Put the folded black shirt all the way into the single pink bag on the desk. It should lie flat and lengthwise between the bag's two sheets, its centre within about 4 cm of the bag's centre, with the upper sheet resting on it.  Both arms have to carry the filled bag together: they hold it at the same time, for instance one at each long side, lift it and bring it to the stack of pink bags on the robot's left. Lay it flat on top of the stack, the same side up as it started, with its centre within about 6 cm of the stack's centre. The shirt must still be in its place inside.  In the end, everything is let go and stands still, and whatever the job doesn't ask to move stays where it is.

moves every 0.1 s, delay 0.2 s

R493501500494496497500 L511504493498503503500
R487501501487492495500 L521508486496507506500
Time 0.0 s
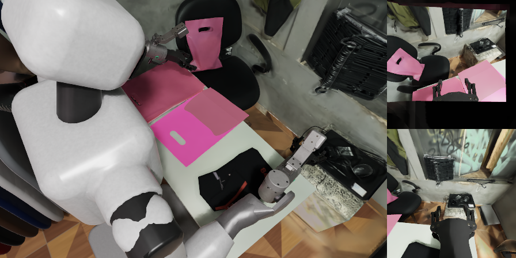C555 R600681354570529566569497428072e492673259 L499681456575558531537502407072e395669387

R483501501485490494500 L526507484496509507500
R483500501485490493500 L526508484496508507500
R483502501485490493496 L526508484496508507495
R483501502485490494500 L526508484496509507495
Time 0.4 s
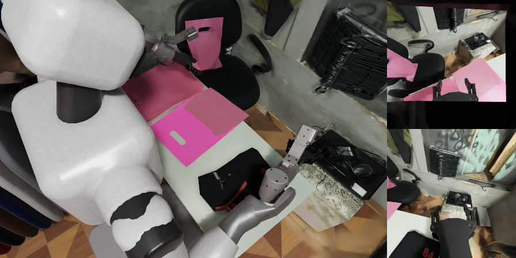C555 R594682354564537567577477440072e496671253 L508685449572567519527498404072e400667395

R484501501485490494495 L526507485496509507495
R485498502485490493500 L525507485496508507500
R484499501485490493500 L525507485496508507500
R484498502486489493500 L523508485496508508500e513467540
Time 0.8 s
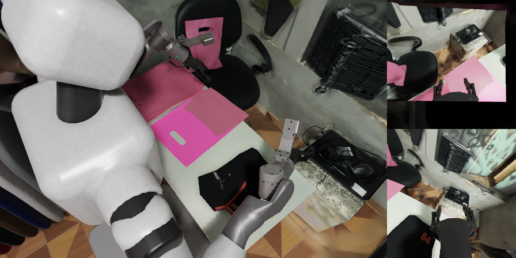C555 R587684354558547566581459459067e503666245 L519689442567574505515493401066e408662405

R484500502485490493500 L520509488498508509500e518469534
R485499502485490493500 L519509488498508508500
R484498503485489493495 L518508486498508507494
R485498501485490493495 L517508486498508507494
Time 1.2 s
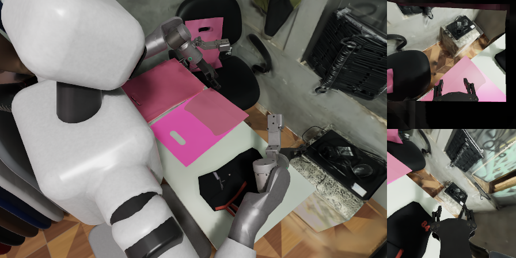C555 R580684354553556563581445482067e513660240 L528693435558581493504488401066e416652417

R484499502486490493500 L514507484498508507495
R485499502486490493500 L512507484498508507500
R485499502486489493500 L507507484499508507500
R485498502486489493500 L504506485500508506500
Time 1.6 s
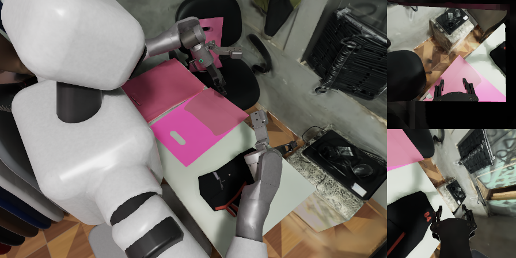C555 R573685354550565557576436506062e523652239 L533696428548586483494484402059e425645422

R485500502487489494495 L499506484501508506500
R485500503488488494495 L495506484502508506500
R486501502488487494495 L490506482502508505494
R485501502489486494500e511490506 L486506482503508505494
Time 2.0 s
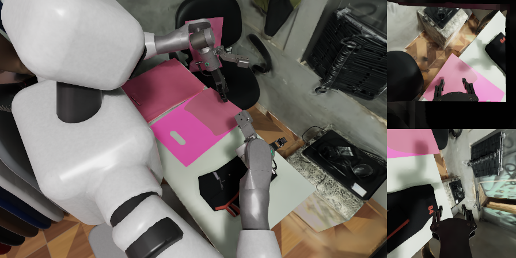C555 R567686355547572551568433532059e532645241 L533699420538590478484483403059e430639425

R486502501490486495500e507493504 L482506482504508505495
R484505502491485496500 L480505483505509505500
R485505502491484496500 L476505483505509505500
R485506500491484497500 L475504483505509505500
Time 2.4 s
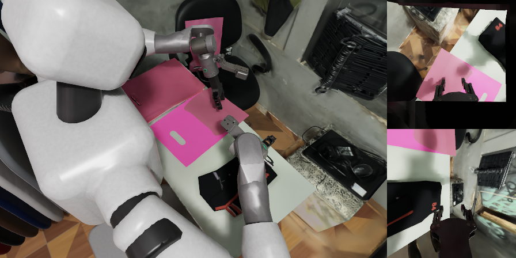C555 R560688355541576549553436555056e537641243 L526701412529593478473486405052e430634428

R486506500492484497495 L474505483505509505500
R486506500492483497495 L473505482505509504500
R486507501492483497495 L472505482506509504494
R487507501493484496500 L471504482506509504494
